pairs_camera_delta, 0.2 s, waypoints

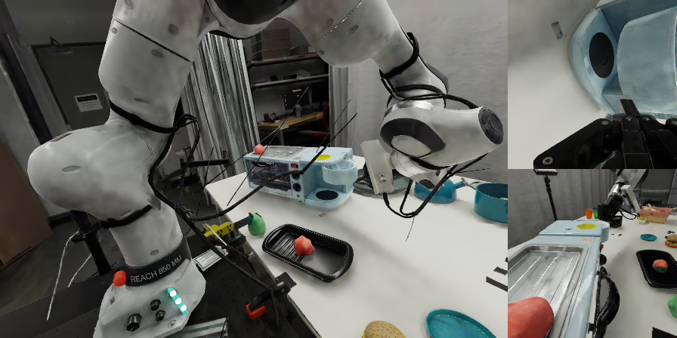R 352 35 672, -16 32 93, -9 -95 31, 0. Camera 466, -17 -93 -33

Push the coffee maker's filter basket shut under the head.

position x=-42 y=-17 z=+31 rotation rx=+0.3 ry=+0.3 rz=+1.1 grip=-1
